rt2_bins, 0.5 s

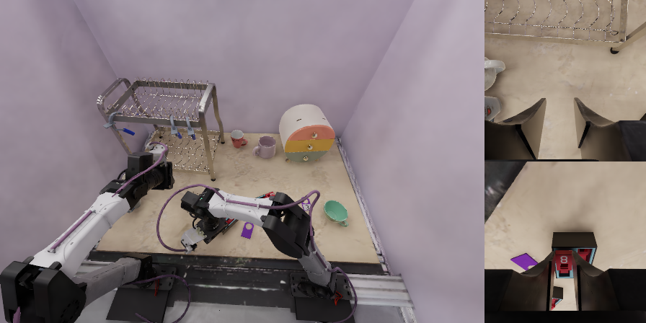R 175 62 49, -8 7 -99, 67 74 0, 22. L 318 277 167, 75 -1 -66, -1 -100 0, 38. Camera -91 -47 801, 63 4 -78, 4 -100 -1

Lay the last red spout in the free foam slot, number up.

0 127 128 130 128 128 128 223 128 128 128 128 128 128 147
